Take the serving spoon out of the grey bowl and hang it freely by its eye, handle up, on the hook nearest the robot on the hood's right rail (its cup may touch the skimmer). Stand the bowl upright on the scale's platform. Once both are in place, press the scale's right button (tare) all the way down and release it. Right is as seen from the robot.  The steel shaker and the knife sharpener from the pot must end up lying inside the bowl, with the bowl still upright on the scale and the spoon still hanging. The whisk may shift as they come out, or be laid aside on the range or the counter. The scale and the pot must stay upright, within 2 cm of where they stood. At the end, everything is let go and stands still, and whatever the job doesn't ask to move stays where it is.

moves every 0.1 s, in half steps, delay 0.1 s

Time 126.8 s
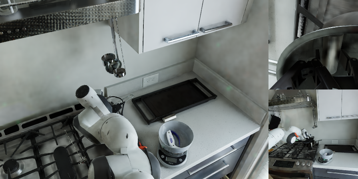C541 R462745471520590538431541440040e496661339

R497500500500500500461
R497500500500500500469
R497500500500500500469
R497500500500500500469
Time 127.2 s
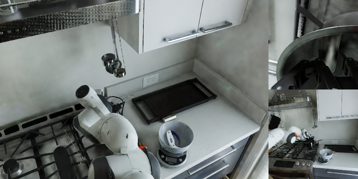C541 R462745471520590538431541440031e496661339

hold
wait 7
R497476497
R492452493
R487420484
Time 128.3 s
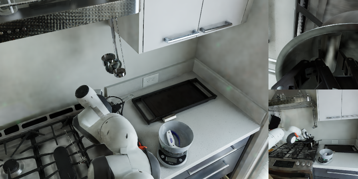C541 R462744472520590539431541441031e495659339

R485400474
R490384460
R493376449
R499382443494502498490
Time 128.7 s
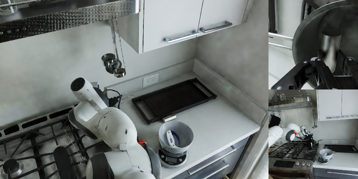C541 R458728471519589541431542441031e496651337

R503392442494502498490
R506432450494502498490
R508468460493502499490
R509496471493500499490
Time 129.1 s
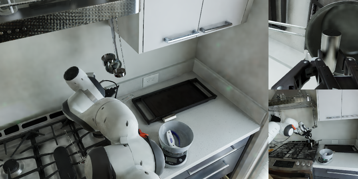C541 R457714467520589541431543442031e497640334

R508510478493500502490
R507510482493500502490
R505504485
R502498489
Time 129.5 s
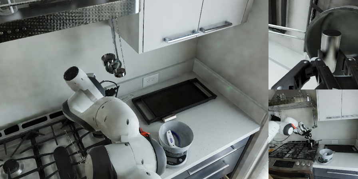C541 R458715465521589540431542441031e498638333

R499494492
R498494493
R498496496
hold
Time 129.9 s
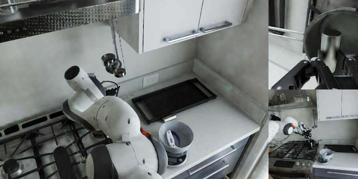C541 R458714464520590539430541441031e498637333

hold
R502504501
R500502503
R502502504
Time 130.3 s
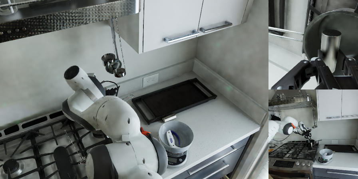C541 R458714463520590538431541441031e498637333

R500502503
R500502503
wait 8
R512500476
R523498449
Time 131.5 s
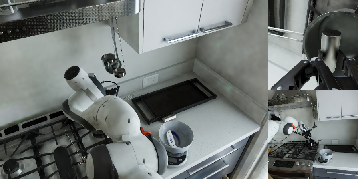C541 R458715463520590538431541440031e499635332

R524496447502502501490
R533488428
R538482414503506503490
R542482399503506503490
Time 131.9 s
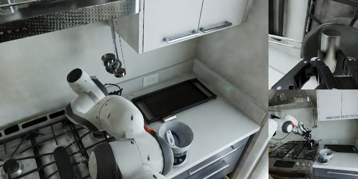C541 R462716458520591537431540439031e502630330

R535484414504506501490
R543484413504506501490
R549486413504506501490
R558486408505508504490
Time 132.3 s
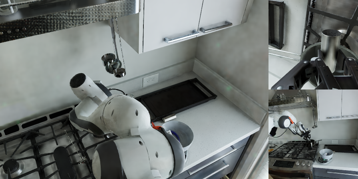C541 R468715447521591536430540441031e507619322

R546486426505508504490
R554484431505510504490
R560484436503510505490
R570486437503512505490
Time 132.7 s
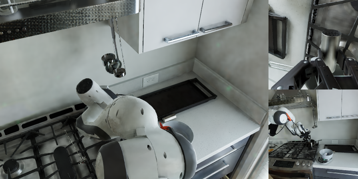C541 R476715439521591535428539442031e510612317

R553486451503510505490
R558486460505512507490
R563486467505512507490
R574486472503514508490
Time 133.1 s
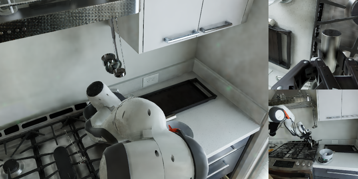C541 R488715433522592533424537447031e514607311

R556486477505510507490
R561486484503510505490
R564486487503510505490
R577488490502512507490
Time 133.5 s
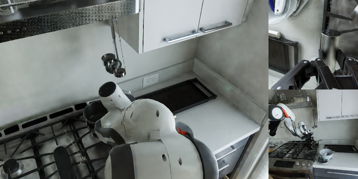C541 R499715430522593531419535452031e517605308

R558486494503508505490
R564486497503508505490
R566488497503508505490
R578488496503510505490
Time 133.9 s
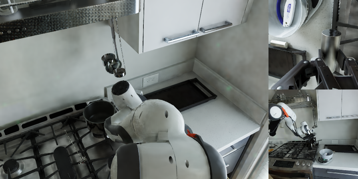C541 R510716430521594528415532457031e520604307

R559486496505508504490
R564486497505508504490
R566486497503508505490
R576486497503510505490
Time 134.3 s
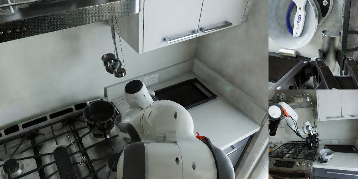C541 R521716429521594526413530462031e522604306

R559486498505508504490
R562488501505508504490
R565490501505510504490
R577492503503510505490
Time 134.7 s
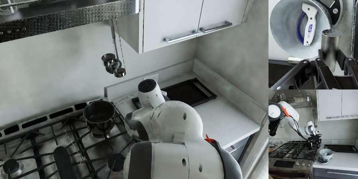C541 R533716428521595524409528468031e526604306

R559490506505508504490
R562498514503508505490
R564508524503510505490
R573516531503512505490
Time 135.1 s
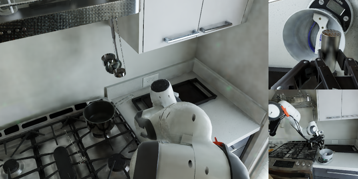C541 R544716426520595522407526473031e529605305

R556516533503508505490
R553530546503508505490
R549542553502510507490
R554552563502512507490
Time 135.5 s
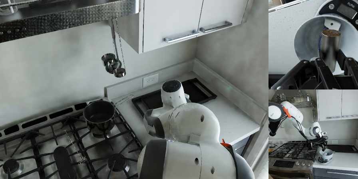C541 R553719427520596520405524478031e532607308

R542542555502508504490
R537554553502508504490
R529560549502508504490
R526562546502506501490
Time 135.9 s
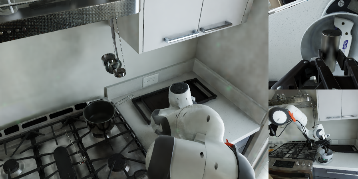C541 R560728432518597519404521483031e536614314

R520562541502506501490
R513556537
R505546534505502497490
R501536533507502495490
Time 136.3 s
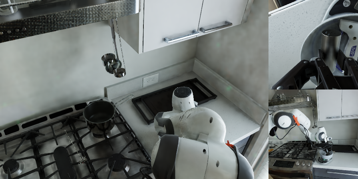C541 R563736433516597517403519484031e539619318

R501528530507502495490
R502516528507502495490
R502514528507502495490
R505512528507502495490
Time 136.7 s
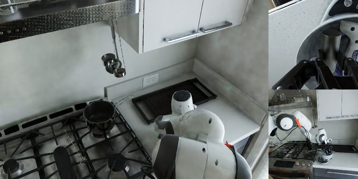C541 R562741434516597517403519484031e540621320

R503516527507502495490
R503518527507502495490
R502518525507502495490
R501512527507502495490
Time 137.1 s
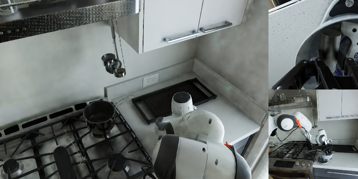C541 R563743434516597517403519484031e540622321

R501506527505502497490
R501502527505502497490
R502500525505502497490
R500500524505502497490
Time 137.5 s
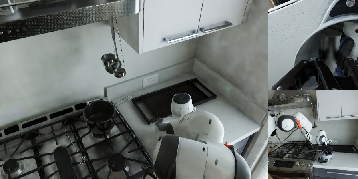C541 R563744434516597517403519484031e540623321

R500502524505502497490
R500502521505502497490
R500502516
R502502510
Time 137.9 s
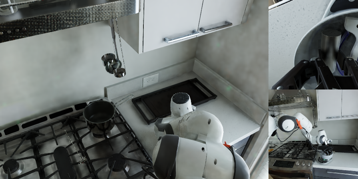C541 R562744437517597519403520485031e540624322

R503500503
hold
hold
hold
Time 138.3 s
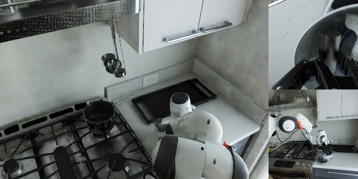C541 R563744437518596520403521485031e540625322

hold
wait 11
R500500497500500500514
R500500497500500500511
R500500497500500500511
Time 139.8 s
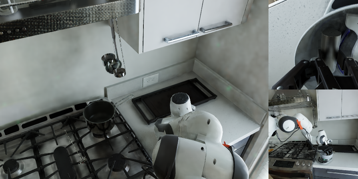C541 R563744437518596520403521485033e540625322

R500500497500500500506
hold
hold
hold
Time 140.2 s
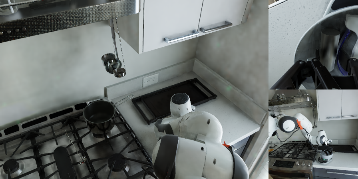C541 R563745437518596519403521485042e540624322

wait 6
R498468496
R495440493
R493408483
R489386472
R490374447495500503500
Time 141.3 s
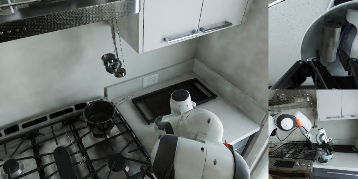C541 R563735438519596522404523486042e539619318

R492370427492500503500
R494378415492498503500
R495386411492498503500
R491426431493496505500
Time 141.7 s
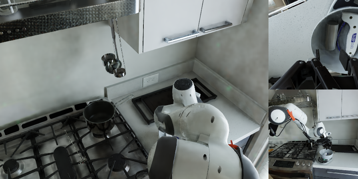C541 R564718432520595522403523488042e536610310

R489460451493496505500
R485490471493494505500
R486504485493494505500
R487508494495494506500
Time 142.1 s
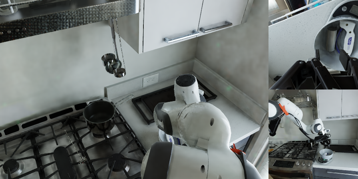C541 R564710424521595521404524488042e533604302

R489504498495496506500
R492500501496496505500
R495498503
R498496506
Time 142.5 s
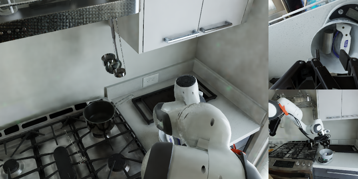C541 R562711423519596520403522485042e533603302

R502496507
R503496508
R502498507
R502502507
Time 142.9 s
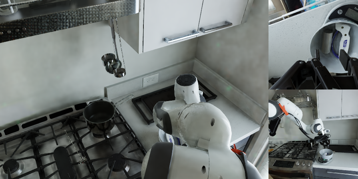C541 R563710424518596519403522485042e533603302

R502504504
R500506503
R500506503
R500504503
R500502503
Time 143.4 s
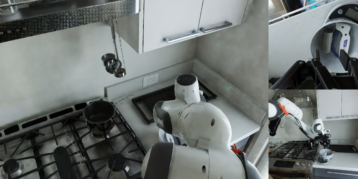C541 R563710424518596519403521485042e533604302

hold
hold
hold
hold
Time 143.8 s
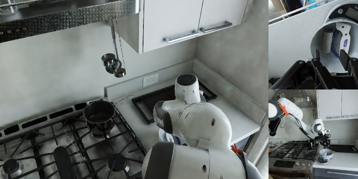C541 R563710424518596519403521485042e533604302

hold
hold
hold
hold
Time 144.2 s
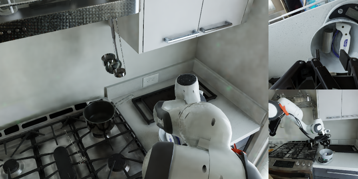C541 R563710424518596519403521485042e533604302

hold
hold
hold
hold
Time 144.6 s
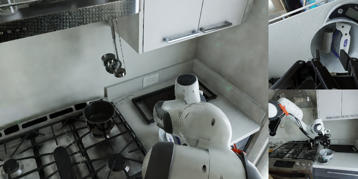C541 R563710424518596519403521485042e533604302

hold
hold
hold
hold
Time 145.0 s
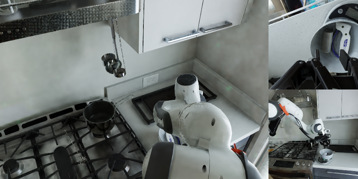C541 R563710424518596519403521485042e533604302

done
